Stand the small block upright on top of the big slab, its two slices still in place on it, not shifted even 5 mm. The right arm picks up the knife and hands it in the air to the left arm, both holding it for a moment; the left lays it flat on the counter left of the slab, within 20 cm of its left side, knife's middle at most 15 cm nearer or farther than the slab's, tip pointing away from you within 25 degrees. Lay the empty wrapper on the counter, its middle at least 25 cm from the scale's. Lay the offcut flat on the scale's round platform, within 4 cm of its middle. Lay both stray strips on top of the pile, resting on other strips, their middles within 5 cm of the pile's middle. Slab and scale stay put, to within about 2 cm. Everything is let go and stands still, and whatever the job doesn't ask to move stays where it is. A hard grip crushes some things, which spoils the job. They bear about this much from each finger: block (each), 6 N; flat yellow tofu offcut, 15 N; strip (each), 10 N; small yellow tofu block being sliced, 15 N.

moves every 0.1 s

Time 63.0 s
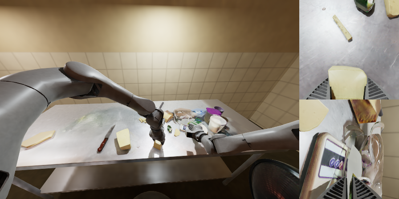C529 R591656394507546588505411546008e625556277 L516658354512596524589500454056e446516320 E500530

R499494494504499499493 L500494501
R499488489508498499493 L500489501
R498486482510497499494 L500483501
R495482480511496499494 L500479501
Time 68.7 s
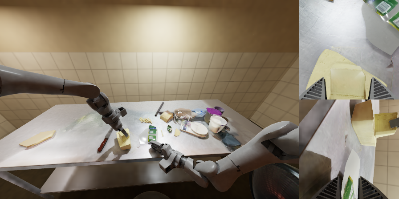C529 R503659350433535566476406525029e617568283 L448640361517596520576500435074e395504293 E500530

R530495480497502501500 L493462488
R533492489489510502500 L494461485
R535491497481516502500 L495464482
R539487506477519503500 L495474486
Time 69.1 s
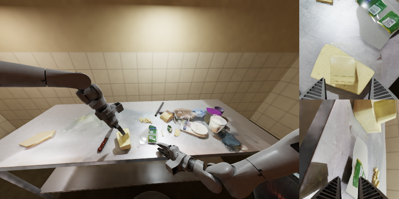C529 R516658345443547567483413547029e625560274 L447627354517596520576500435074e391500284 E500530

R543485512477520504500 L496482491e490499485
R543483521477520503500 L498491495
R542483528476519503500 L499496498
R539482533476518503500
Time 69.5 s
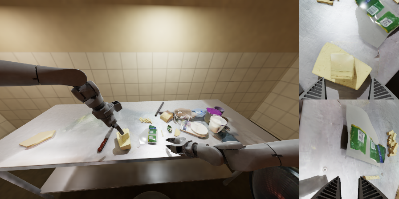C529 R532656351459570558502437578029e629550266 L446624352517596520576500435074e389499281 E500530

R537482534476517502500
R541484538476516501500
R543486541476516501500
R544487542476516501500 Le503494500
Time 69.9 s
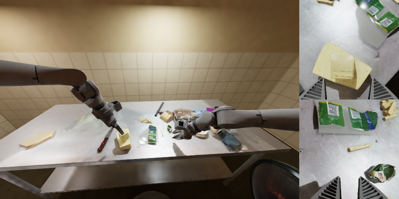C529 R548651364468588536524470592029e627544277 L445624352517596520576500435074e389499281 E500530

R543488541475516501500 Le503494501
R537490535479513501500 L503498501
R530492529484510500500
R519496518489507500500 L500502499
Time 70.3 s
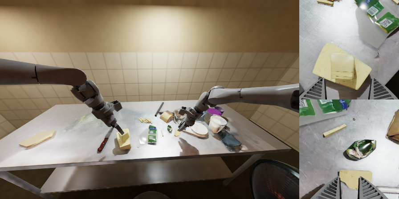C529 R560648377472595516540496592029e620539293 L446624353517596521576500435074e389498281 E500530

R511497512494504500500
R505500503497502500500
hold
hold
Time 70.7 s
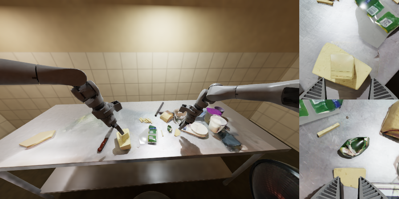C529 R562647379472595514543500590029e617539296 L446624352517596520576500435074e389498281 E500530

hold
hold
R498510500499500499540
R496519502499500499540
R494525503500499500540
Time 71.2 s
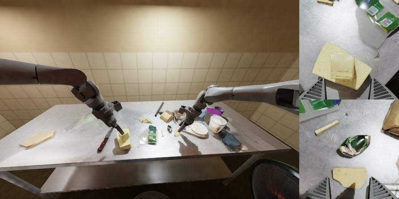C529 R562652379473595513543500590069e616541298 L446624352517596520576500435074e389498281 E500530

R493526504500499500526
R493525503500500500516
R493522502500500500505
R494519501
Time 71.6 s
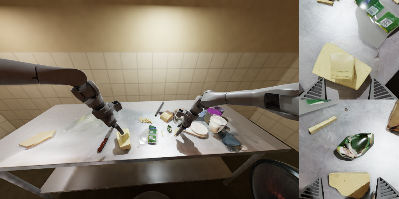C529 R560661381473595513543500590089e613545301 L446624352517596520576500435074e389498281 E500530

R494517502
R495512502
R497508501
R498503501
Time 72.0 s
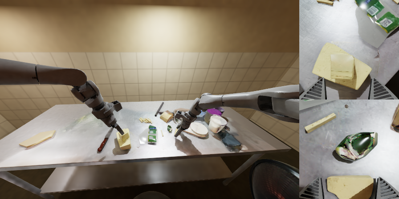C529 R558665381473596513543500590089e612547302 L446624352517596520576500435074e389498281 E500530

hold
hold
hold
R499500501500500501482
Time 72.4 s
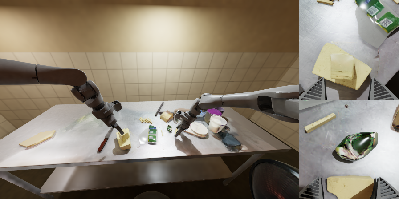C529 R558665381473595513543500590084e612547302 L446624352517596520576500435074e389498281 E500530

R499500501500500500482
R500500500500500500492
hold
hold
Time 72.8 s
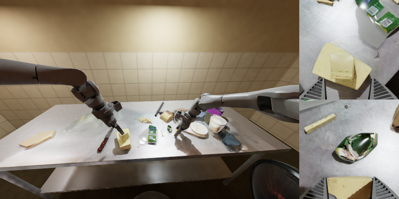C529 R558665381473595513543500590073e612547302 L446624352517596520576500435074e389498281 E500530

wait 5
R500492500
R500484500
R501476501
R501471501
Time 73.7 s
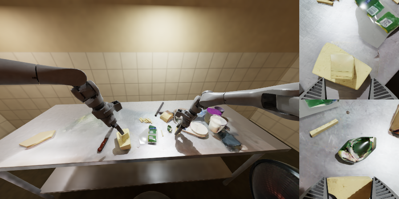C529 R558659381473595512542500591073e613545301 L446624352517596520576500435074e389498281 E500530

R501475502
R501481502
R502490501
R501496501
